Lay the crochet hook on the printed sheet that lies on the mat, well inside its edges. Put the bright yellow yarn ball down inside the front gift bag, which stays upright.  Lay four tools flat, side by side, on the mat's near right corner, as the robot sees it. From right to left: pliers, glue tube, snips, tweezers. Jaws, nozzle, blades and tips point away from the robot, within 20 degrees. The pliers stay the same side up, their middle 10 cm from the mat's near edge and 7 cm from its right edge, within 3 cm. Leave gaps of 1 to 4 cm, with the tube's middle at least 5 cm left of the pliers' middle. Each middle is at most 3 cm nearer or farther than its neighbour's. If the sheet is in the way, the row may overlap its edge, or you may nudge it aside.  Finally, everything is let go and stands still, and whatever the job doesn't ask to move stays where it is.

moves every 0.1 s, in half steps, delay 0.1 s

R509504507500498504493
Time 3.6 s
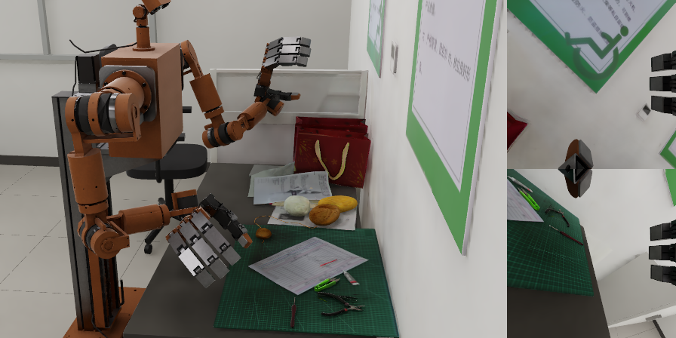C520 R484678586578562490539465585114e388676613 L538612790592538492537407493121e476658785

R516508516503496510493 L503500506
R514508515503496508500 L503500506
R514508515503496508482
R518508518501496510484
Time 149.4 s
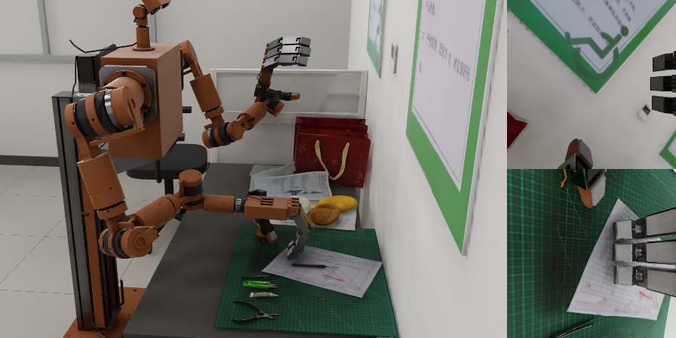C520 R516710661488599507446488583047e405678599 L538612790592538492537407493121e476658785

R497500494500492500500
R498500496
hold
hold
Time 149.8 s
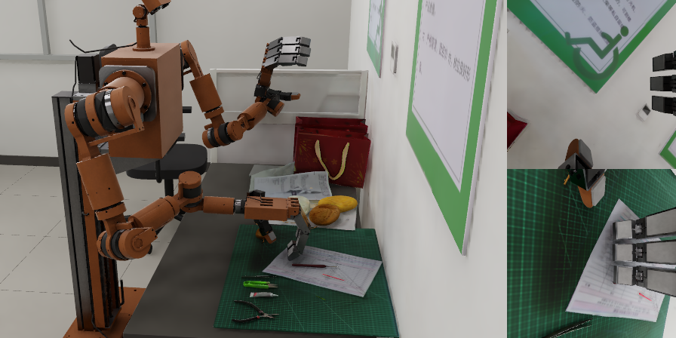C520 R515710661488599507442487581047e405678596 L538612790592538492537407493121e476658785

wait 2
R500492500
R500484500
R502480498
R504480496
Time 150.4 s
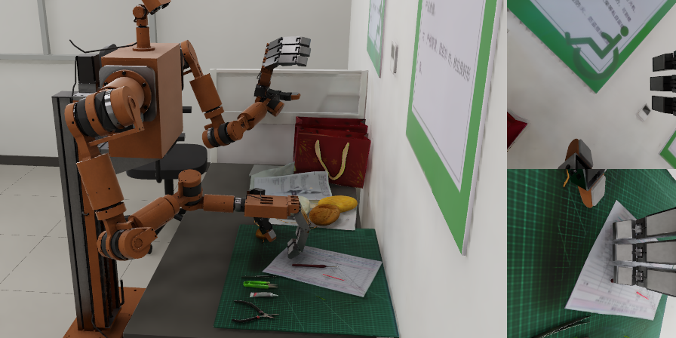C520 R515708661488599506442488581047e405678597 L538612790592538492537407493121e476658785

R505478491500506500507
R507476487498510498507
R507482489500508498500
R511490487498514498506
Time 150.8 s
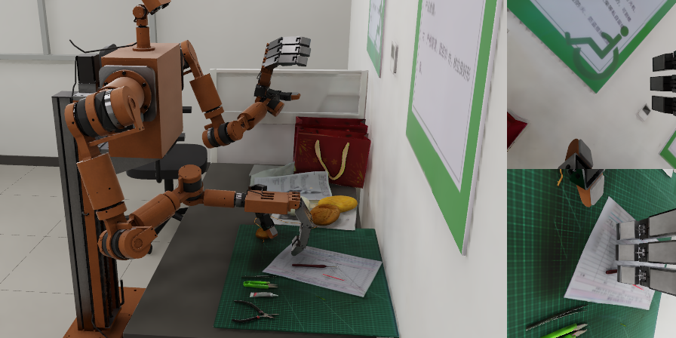C520 R516704658488599506446489583054e405678598 L538612790592538492537407493121e476658785

R512498479496522498506
R512498481496522498500
R512498481496522498506
R514498478496524496506
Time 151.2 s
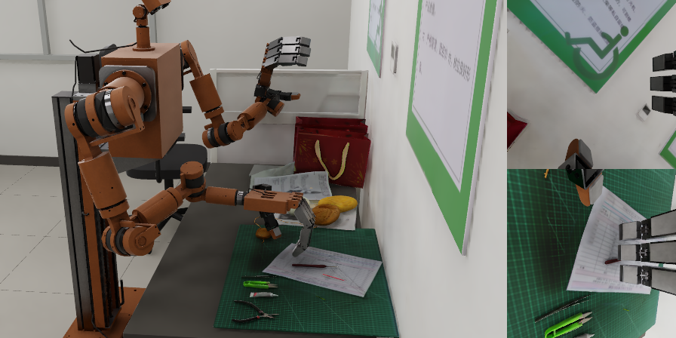C520 R518703654490599504458492590062e407678605 L538612790592538492537407493121e476658785

R512500479496522496500
R512500479496522496500
R512500481496522498500
R512500481496520498500
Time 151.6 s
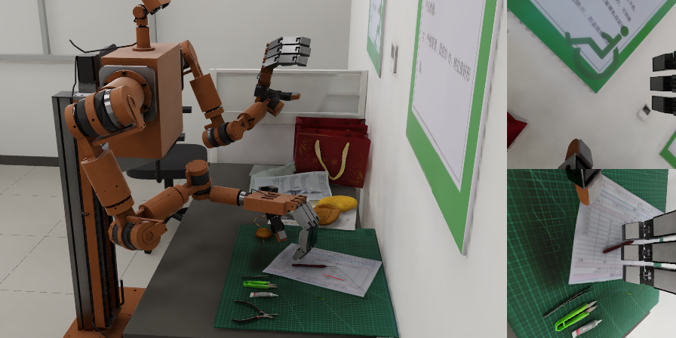C520 R521704649493600502474496596065e409677613 L538612790592538492537407493121e476658785

R509500489498514498500
R507500489498512498500
R509502487498514498500
R509502487498514498500
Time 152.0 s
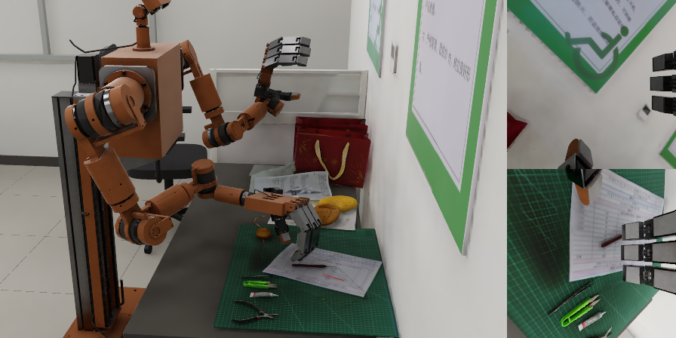C520 R523704646494600501484498599065e413676618 L538612790592538492537407493121e476658785

R507500489498514498500
R507500489498512498500e527494509
R505500493498508498500e524496499
R505500493500506498500
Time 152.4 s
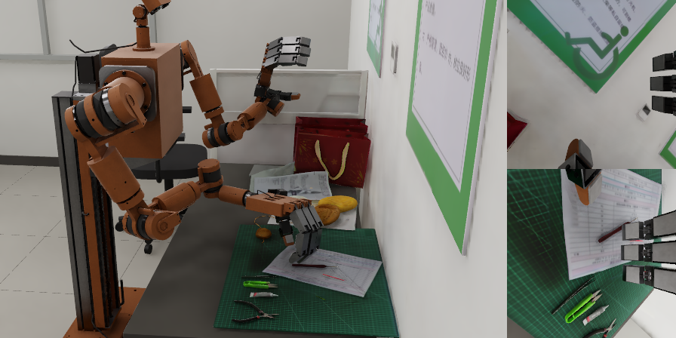C520 R524704644495600499494500600065e417675622 L538612790592538492537407493121e476658785

R505500491500508500500
R505502491498508500500
R503502494498508498500
R504500496500506498500
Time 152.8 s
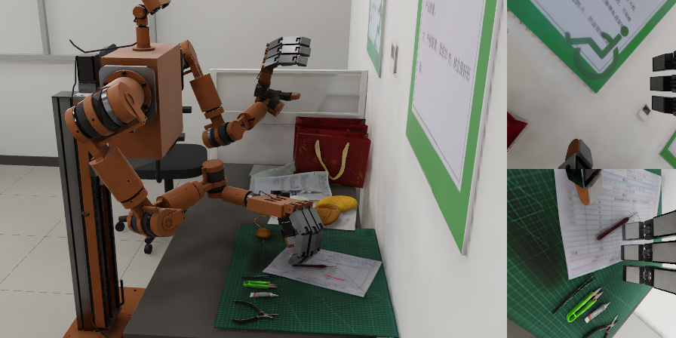C520 R525705642496600499499501600065e420674623 L538612790592538492537407493121e476658785

R504500496500506500500e522496498
R504500496498506500500e524496497
R504500496
R504500496500504498500
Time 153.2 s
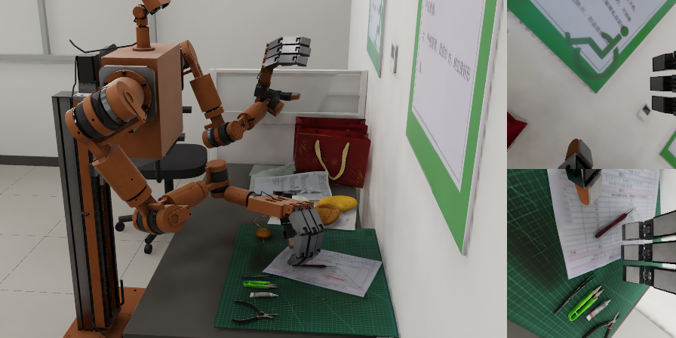C520 R526705641496600498503502600065e423673624 L538612790592538492537407493121e476658785

R504500496500506498500
R504500498
R502500498500504500500
R502500496
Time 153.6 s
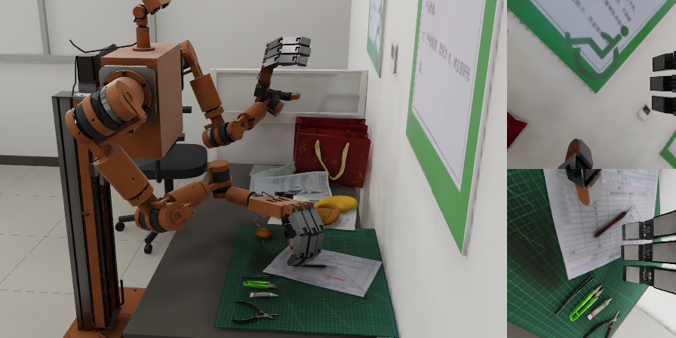C520 R526705640497600498506502600065e425672626 L538612790592538492537407493121e476658785

R504500496498504500500
R504502496498506498500e518494502
R504500496e518494500
R504500496500504500500
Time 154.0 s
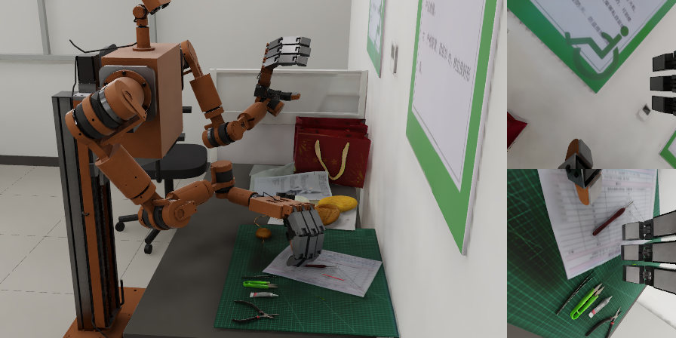C520 R527705639497600497510503599065e427671627 L538612790592538492537407493121e476658785

hold
hold
hold
hold
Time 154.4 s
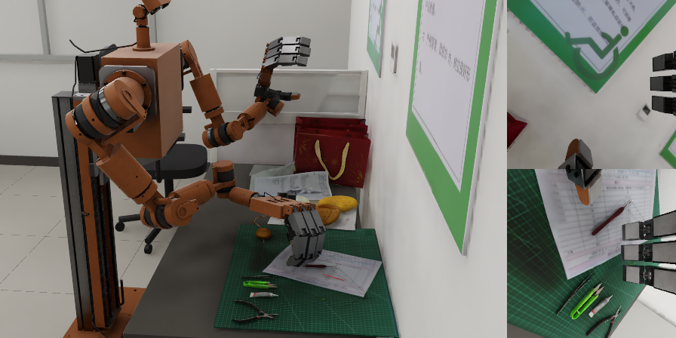C520 R527705639497600497511504599065e428670627 L538612790592538492537407493121e476658785

hold
R500506500
R500510500
R498512500
R498510500
R500510500
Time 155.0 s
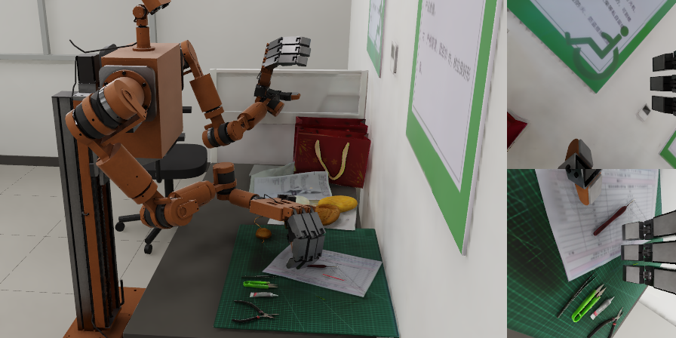C520 R527707639497600497512503599065e428670627 L538612790592538492537407493121e476658785

R500510500
R500508500
R500506500
R500506502
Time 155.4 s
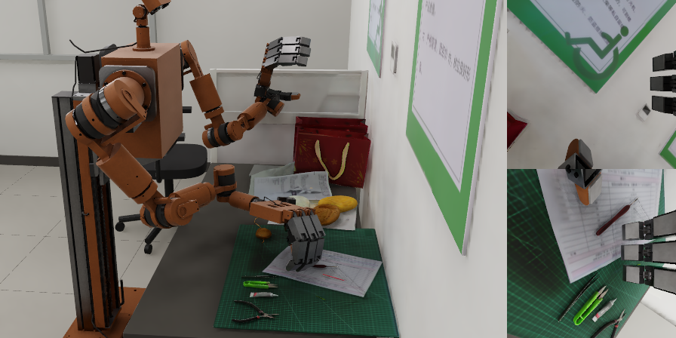C520 R527709638497600497512503599065e428670627 L538612790592538492537407493121e476658785

R498504500
R500504500
R500504500
R500504500
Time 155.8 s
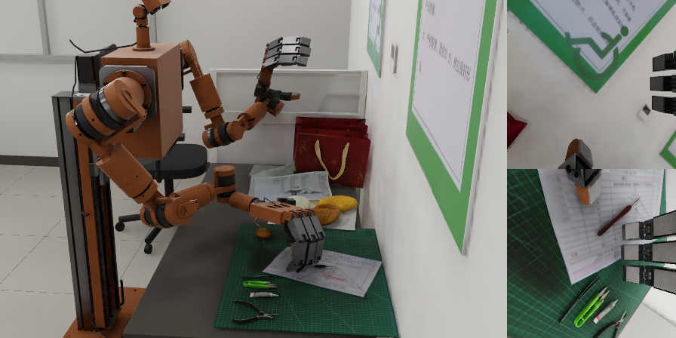C520 R527710639497600497512503599065e428670628 L538612790592538492537407493121e476658785

R500506500
R500506500
R500506500
hold
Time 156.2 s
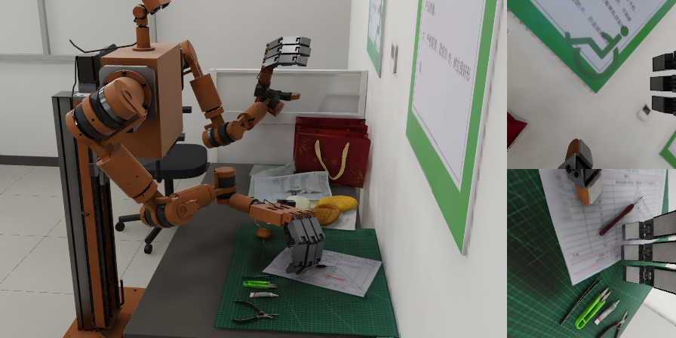C520 R527711638497600497512503599065e428670628 L538612790592538492537407493121e476658785

R500504500
R500504500
R500504500
R498504500
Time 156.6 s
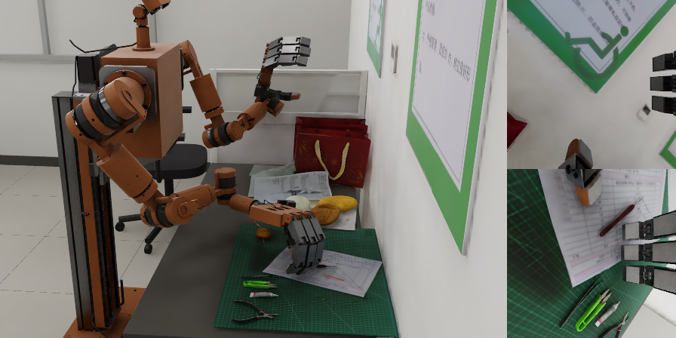C520 R527711639498600497512503599065e428670628 L538612790592538492537407493121e476658785

hold
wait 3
R500504498504500502500
R500506498508500503500
R500506502506498501500
